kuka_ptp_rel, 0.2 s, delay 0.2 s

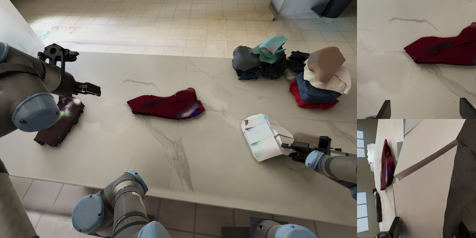R joints -118 -109 -135 -38 154 -14, 388 -436 87, 34 83 -44, -17 -40 -90, 68. L joints -44 -53 -111 -86 69 42, 374 407 425, 48 -1 -88, 0 -100 1, 87. Camera 7 4 875, 54 11 -84, 13 -99 -4

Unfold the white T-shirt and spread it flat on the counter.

R: PTP_REL {A1 0.99, A2 2.13, A3 -1.21, A4 3.37, A5 -2.02, A6 2.84}
R: GRIP(28.7)
L: GRIP(87.2)
